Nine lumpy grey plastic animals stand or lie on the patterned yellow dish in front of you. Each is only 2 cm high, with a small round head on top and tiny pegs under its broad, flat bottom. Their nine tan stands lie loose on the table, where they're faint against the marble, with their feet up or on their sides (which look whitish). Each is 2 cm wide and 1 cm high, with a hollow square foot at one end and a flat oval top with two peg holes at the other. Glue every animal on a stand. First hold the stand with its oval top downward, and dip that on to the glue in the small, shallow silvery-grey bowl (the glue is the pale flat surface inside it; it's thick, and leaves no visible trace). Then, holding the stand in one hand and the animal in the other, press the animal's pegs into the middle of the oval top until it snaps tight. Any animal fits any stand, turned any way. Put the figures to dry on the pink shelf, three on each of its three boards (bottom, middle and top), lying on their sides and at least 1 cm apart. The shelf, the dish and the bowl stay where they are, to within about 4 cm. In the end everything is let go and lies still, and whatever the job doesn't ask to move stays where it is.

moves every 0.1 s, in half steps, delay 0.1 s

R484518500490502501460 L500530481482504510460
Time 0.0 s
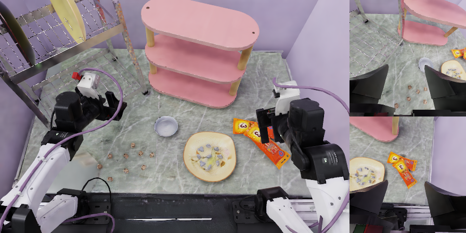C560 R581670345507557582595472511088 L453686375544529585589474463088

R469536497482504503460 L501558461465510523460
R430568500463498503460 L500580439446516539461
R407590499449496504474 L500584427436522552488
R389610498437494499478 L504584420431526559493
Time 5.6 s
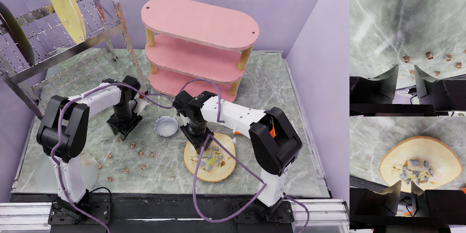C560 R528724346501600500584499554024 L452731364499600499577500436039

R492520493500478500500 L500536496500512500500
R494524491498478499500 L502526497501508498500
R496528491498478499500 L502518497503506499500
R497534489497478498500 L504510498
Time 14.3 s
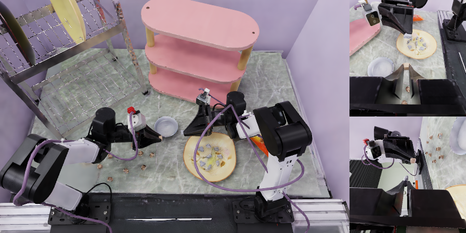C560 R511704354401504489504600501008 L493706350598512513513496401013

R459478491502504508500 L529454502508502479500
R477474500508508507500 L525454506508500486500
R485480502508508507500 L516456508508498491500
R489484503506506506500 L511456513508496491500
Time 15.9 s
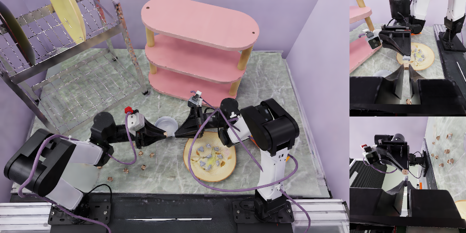C560 R505702352401500489500600500008 L497699350599500512512500401013

L501506498
L500506500
L501506498
L500506500
L500506500
L500506500
L500506500
L500506500
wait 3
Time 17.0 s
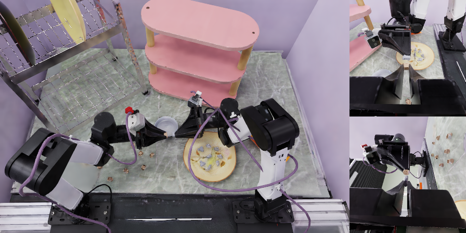C560 R505702352401500489500600499008 L497700350599501512512499401013

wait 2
R494500499
R487500499
R482500499
R476500497
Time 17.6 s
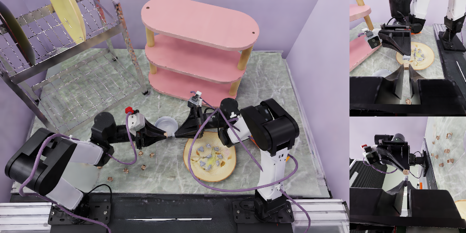C560 R504702352401500489500600499008 L497700350599501512512499401013

R474500501
R472500504
R472498504
R471498498
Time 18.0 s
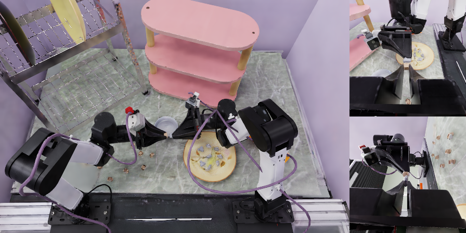C560 R502702351401500489500600498008 L497700350599501512512499401013

R476498502
R482498503
R485498502
R485498502 L499496502
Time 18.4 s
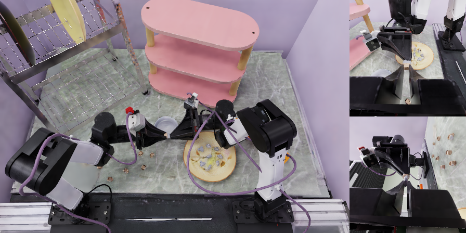C560 R501702351400500490501600498008 L497700349599501512512498401013

R485498502
R485498502
R485498502
R487498502
R488498500
R489498498
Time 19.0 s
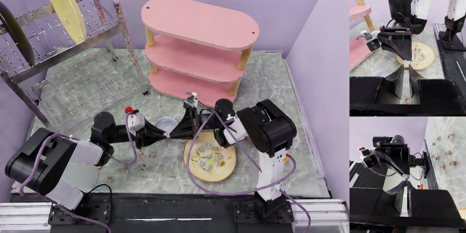C560 R500702351401501490501600497008 L497700350599501512512499401013

R489498498
R489498498
R489498498
R489498498
R489498498
R489498498
R489498498
R489498498
R489498498504498500524
R489498498504498500524
R491500499504498500520
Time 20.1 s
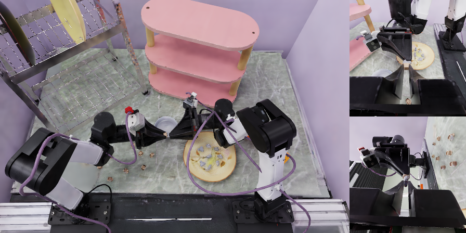C560 R499702350401501489501600498021 L497700350599501512512499401013

R504502509
R511504513
R509504512
R508504510
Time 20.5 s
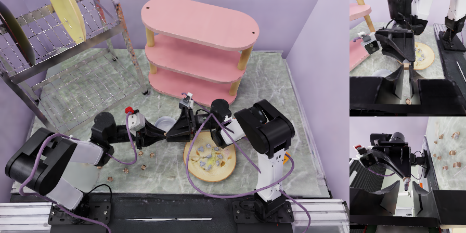C560 R497702349401500487501600499031 L497700350599501512512499401013

R533510508498500499500
R558518505496498495500
R578530498498498487500 L481502500495498501500
R585540486501498479500 L466506503490494505500
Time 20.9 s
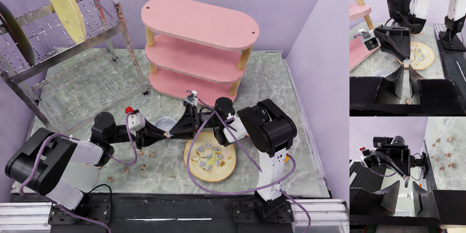C560 R502703353400501491501600500031 L497700350599501512512499401013

R577534470509498477500 L457484532483474508500
R565524462518496478500 L455468559478456513500
R552534457521496473500 L465436589477442514500
R544544459520498468500 L474412615477430514500
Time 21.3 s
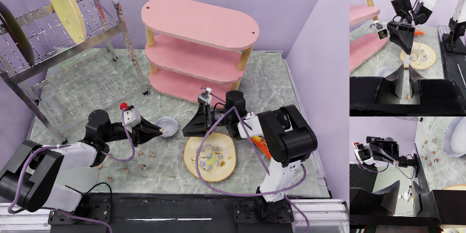C560 R513705355401512496512599509031 L493694353598502522522497402013

R539546467523498458500 L477402631473422517500
R538540481529496452500 L478408632470418519500
R538536488534490444492 L482410625467416520500
R541536487537486438492 L481408624470414519500
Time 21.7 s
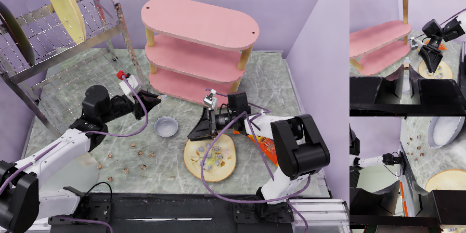C560 R518710353405531500530593523030 L492670371585505552552498415013

R545538483537476431494 L481406627473414517500
R549534481537470427500 L484412631476414516500
R547528480535460423500 L489422629482420515500
R548524478533454422500 L494422625488426512500
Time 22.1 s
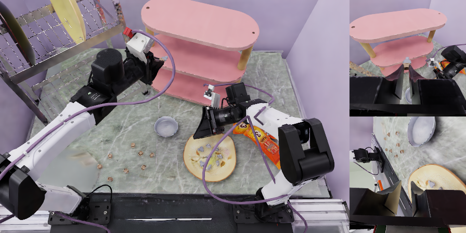C560 R524714355419559503554572543024 L494645388561509578579499438013

R552522480531448423500 L505438622494440506500
R555522482527446421500 L514448619498452503500
R554526484522444422500 L523486620497468501500
R552530485516444421500 L530514619496480500500
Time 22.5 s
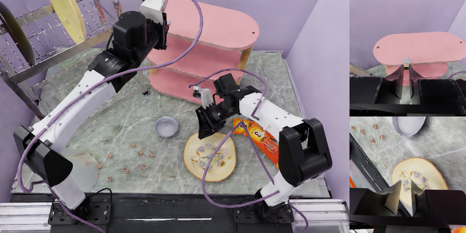C560 R529714356445583502561539569024 L497629406539507592592501461013

R549532485511446425500 L526540603493488500500
R544530489510448429500 L519550591492492502500
R540532489508454437500 L507552565493494500500
R534532490507458443500 L494542548498494496500
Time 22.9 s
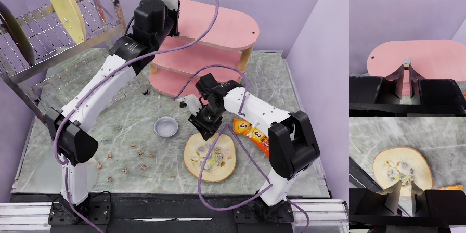C560 R533718357475597500550512586024 L505633419535509593593502464013

R524538487502466454500 L488540530
R517544487499472464500 L490540524500496496500
R510540487497482477500 L490530517
R508538486498488485500 L487506513504498493500
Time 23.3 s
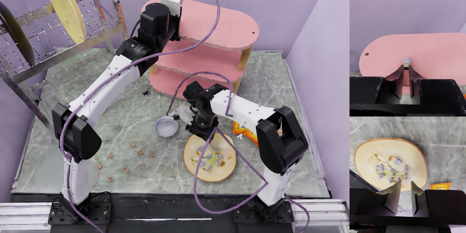C560 R536723356496600501536501593024 L505642422534514593594503465013

R504528486496494491500 L484486511508498491500
R503524483494496494500 L483486508505498491500
R504522479493498496500 L481486507504496493500
R502520478493498496500 L481486507503496495500
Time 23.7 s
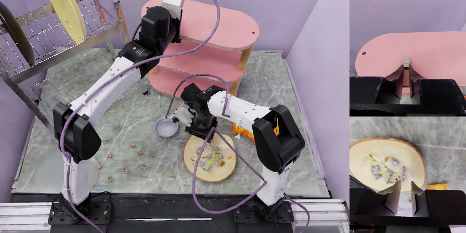C560 R536724358499600502533498594024 L506643423534512593594503465013

R503520476493498496500 L481486507503496495500
R503518476491498495500 L481486507501496494500
R504516479491500495500 L482486506503498495500
R501510487495500497500 L486486503503498495500
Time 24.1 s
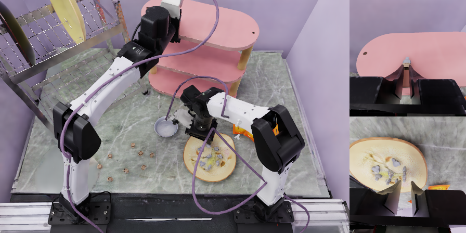C560 R536726356500600501532499595024 L505643424534512593594503466013

R502506489 L494488499
R502502492 L502488497
R500498496 L504490498
L505494499
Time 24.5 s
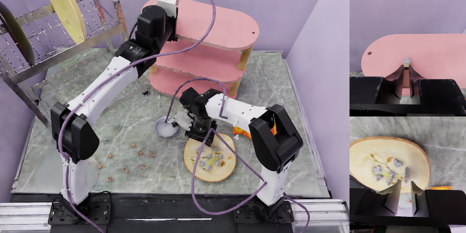C560 R537727355501600500531500595024 L503642424532511594594502467013

L505496499
L504498498
L504498498
L503498499
hold
L503498499500500500514
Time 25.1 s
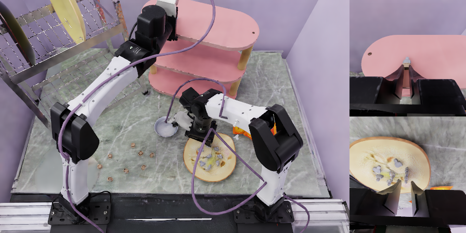C560 R537727355501600500531500595024 L503642424533510594594501467013

L503498499500500500514
L503498499500500500512
hold
hold
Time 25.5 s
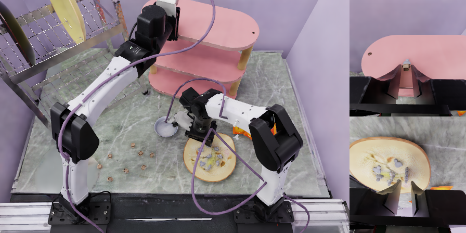C560 R537727355501600500532500595024 L503642424533510594594501467026

hold
hold
L493486484
L486476466
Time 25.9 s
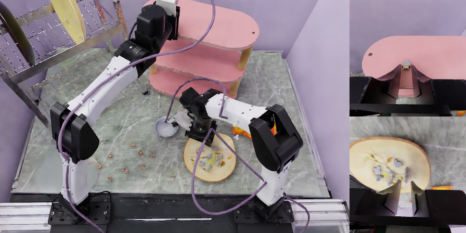C560 R537727355501600500532500595024 L503641424533510594594501467026

L473474432496500502500
L463472400
L455518377484512518500
L452562370474524531500
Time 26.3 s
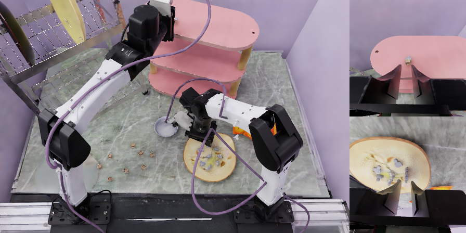C560 R537727355501600500532500595024 L498635415534509594594500466026

L444622380461534549512
L441672389450544563512
L436700398445548572509
L424708402443548575500
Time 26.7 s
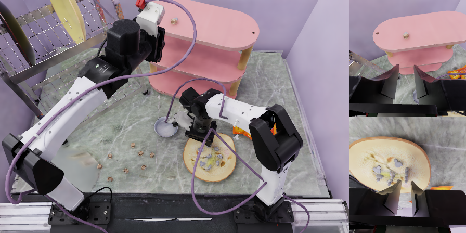C560 R537727355501600500532500595024 L490642396543525587588509453038

L417704398443550575500
L416692392445550572500
L415682390447552571500
L413678389448552569500
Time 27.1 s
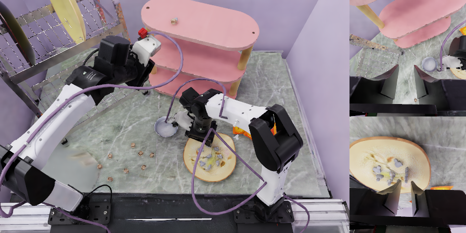C560 R537727355501600499532500595024 L478665384545557569573521435038

L414676387448552567500
L413674386446552566500
L412670388445552563500
L409666388445552563500
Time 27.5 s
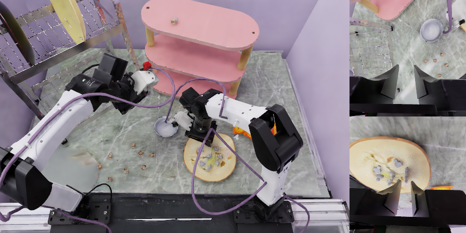C560 R537727355501600499532500595024 L466687371536581546551524417038

L407664387446550561500
L405666383444546562500
L410660394449540558500
L418652403452534553500
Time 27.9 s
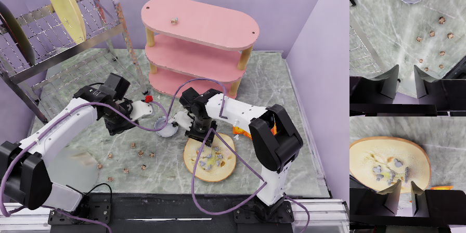C560 R537727355501600500532500595024 L456707358521595523528516405038

L436626424461526542500
L449602441469520532500
L466574460479516523500
L475560468482512517500
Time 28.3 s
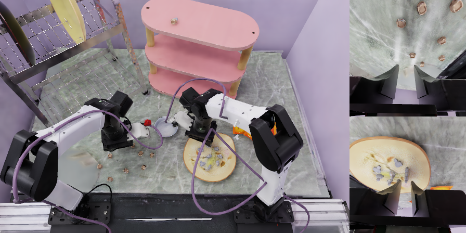C560 R537727355501600500532500595024 L448723349506600507517506402038

L479546469482510515500
L480536467483510513500
L480532464483510513500
L480528464483508513500
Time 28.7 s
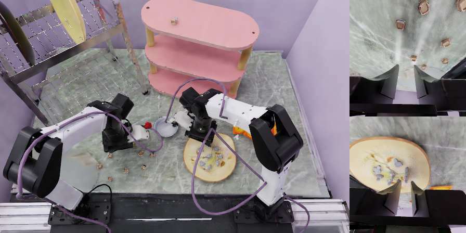C560 R536727355501600500532500595024 L448726350505600507516506401038

L479528461481508512500
L481526462481508512500
L482524464481508512500
L484516472485506510500
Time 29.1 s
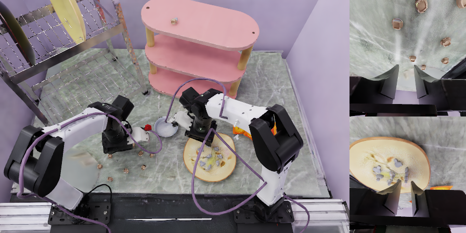C560 R536727355501600500532500595024 L447728349503600505514504401038

L490506482491502506500
L493500489
L497498493
hold
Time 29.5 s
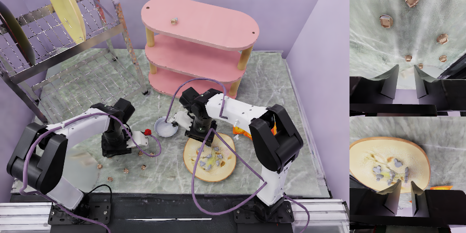C560 R536727355501600500532500595024 L445730346500600500512500401038

hold
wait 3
R500510500 L502508501
R500518500500498500500 L503518502501502498500
R500526500500496500500 L502526501
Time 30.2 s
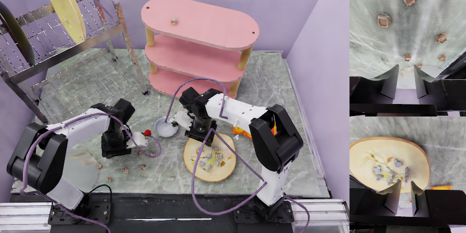C560 R536727355501600500532500595024 L445730345499600499512499401038

R503532499 L504530505
R504540498498492499500 L506530509504502498500
R506548494497492498500 L508530510
R508552491495492497500 L509520512
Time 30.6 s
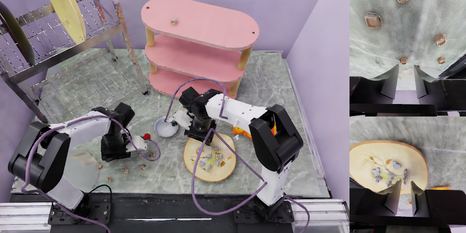C560 R536727356499600502531499595024 L444734343498600497511497401038

R508552491495492497500 L509514512
R508548491495494497500 L508506514
R509542489493494496500 L506506513
R509538489493496496500 L505506510
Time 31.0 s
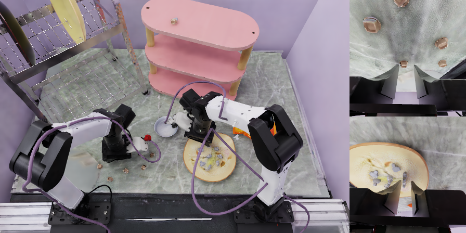C560 R536730356498600503529498596024 L445735343499600498511498401038

R510536487491496495500 L505506510
R510536487491496495500 L505504508
R511536486492496493500 L503504507
R510530487491498495500 L501500503
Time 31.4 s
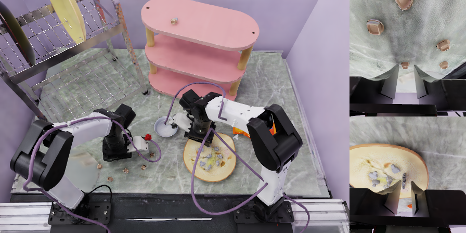C560 R536731356499600502528498596024 L445736344499600499511499401038

R505518491
R500504500
hold
hold
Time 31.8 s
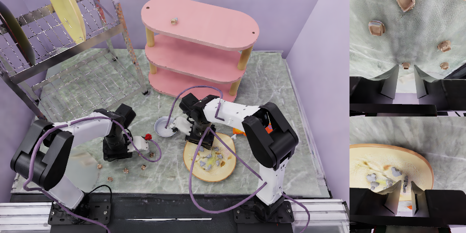C560 R537734355501600499527500596024 L445736345499600500511500401038

hold
hold
R501498498500500500482 L500500500500502500471
R501498498500500500482 L500500500500502500471
R501498498500500500487 L500500500500500500479
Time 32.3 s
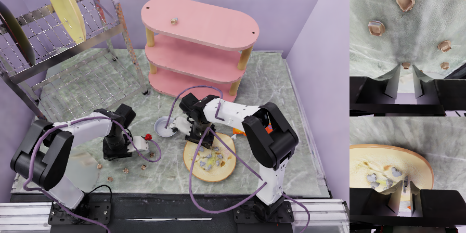C560 R537734355501600499527501596013 L445736345499600500510500401022

hold
hold
hold
L500500500500500500505
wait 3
R499472495497500501500 L499476495496498502500
R497444489495500504500 L497454489493494503500
R480408497495516532500 L524438507495488504500
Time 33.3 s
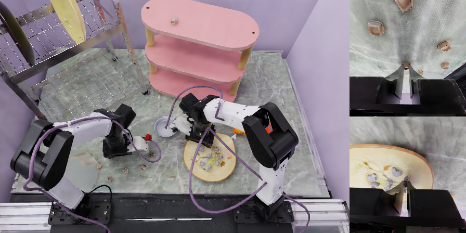C560 R537734354501600498527502596008 L445736344499600499510499400013

R460374516498532562500 L552428529499482502500
R437352530503538588500 L569438540493510508500
R427346535507538600500 L569460533481540516500
R412348526508530606500 L572482528473530521500
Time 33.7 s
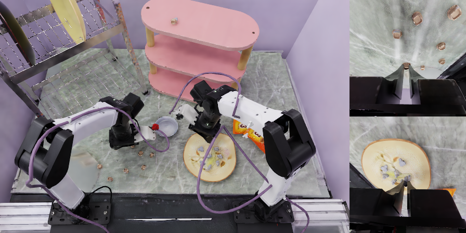C560 R535719355476597499537510592008 L454726351499600500509500400013

R399350520509524608500 L578488533478508521500
R396344517508520610500 L594488550488470516500
R399340511505518611500 L603490558499442513500
R406326508501512613500 L609498559505420508500
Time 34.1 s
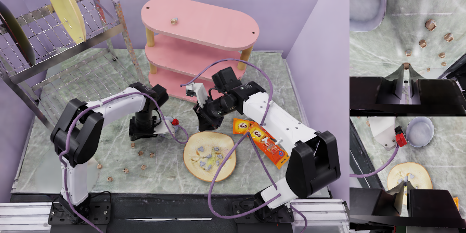C560 R524699357435575510541524588008 L469726360493599492503492400013

R414312504500506615500 L610504558509410505500
R429298490492494612500 L603512551509408501500
R445290476487482609500 L599516549508408498500
R466294456480468595500 L579522536507422497500
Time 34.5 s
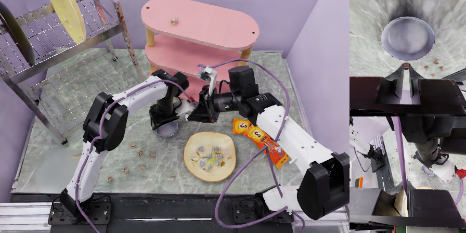C560 R514679356408536514531545584008 L488728373496600497539499408013

R486304438476454581500 L567524529506436494500
R506322429480450560500 L539528509502458497500
R519340423483450543500 L523530500499476497500
R525366428480456530500 L514526497498488499500
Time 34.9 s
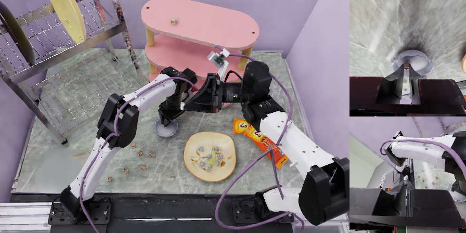C560 R511655351400500499499561579008 L496733378498600500562501421013

R525394440475464518500 L511526497498492499500
R515428464480478514500 L509524496
R507452485488490512500 L509524496
R502464497497498510500 L509524496
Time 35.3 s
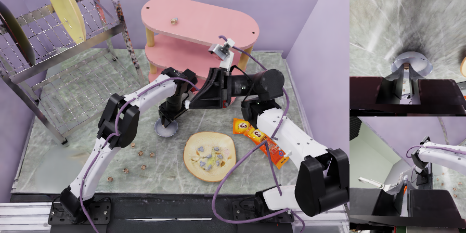C560 R513643343402489482480569570008 L496733378498600500564501423013

R501472503501502510500 L509524496
R499478506500504507500 L509522496
R498482511500504507500 L509522496
R497484512500504507500 L508522498
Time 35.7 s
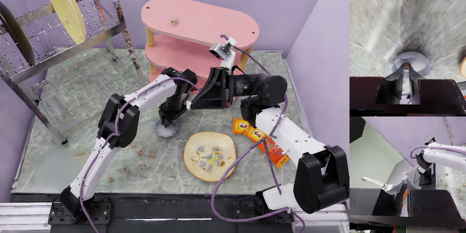C560 R513641342403488481478569569008 L496733378498600500565501424013

R497484512501504505500 L508522498
R497486512501504505500 L507522497
R498484511501506505500 L509522496
R499484509501504505500 L508522498
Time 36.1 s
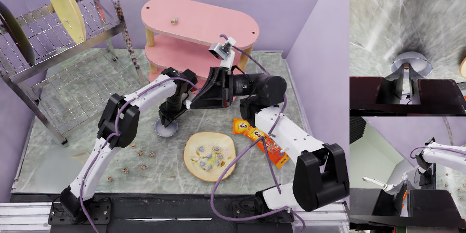C560 R513641342403487481477569569008 L496733378498600500565501424013

R499488506500504504500 L508522498
R500492504 L508522498
R500498504 L508522498
L509522496
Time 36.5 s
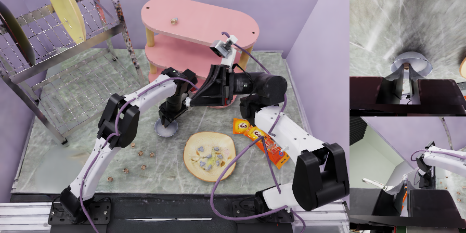C560 R513639343403485482477568569008 L496733378498600500565501424013

L508522498
L508522498
L508522498
R497528505491498495500 L509494496498506496500
R494554510482496491500 L510468495496510495500
R489584514473494486500 L524460484492536474500
R486610515465492484500 L534452474490562452500
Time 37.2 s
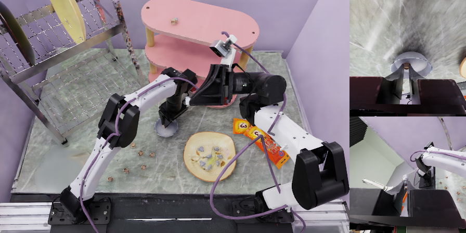C560 R513640344403485483477570568008 L497733378499600499565500424013

R485628510465490481500 L535434472499560425500
R485632505465488481500 L540412477507546399500
R487634499468486480500 L531392488525526386500
R485634491469482481500 L517372510542510381500
